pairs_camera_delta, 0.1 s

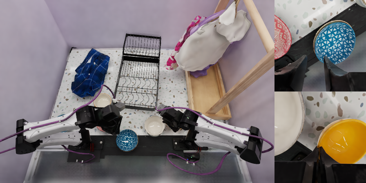R 205 199 904, -15 16 98, 67 -70 22, 4. L -114 207 823, 40 29 87, 84 27 -48, 34. Camera 944, 0 -49 -87

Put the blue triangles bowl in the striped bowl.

R: position x=-1 y=-2 z=+6 rotation rx=+1.6 ry=+0.5 rz=+1.0 grip=-4 | L: position x=-6 y=+1 z=+2 rotation rx=-0.3 ry=-1.2 rz=-0.8 grip=+1
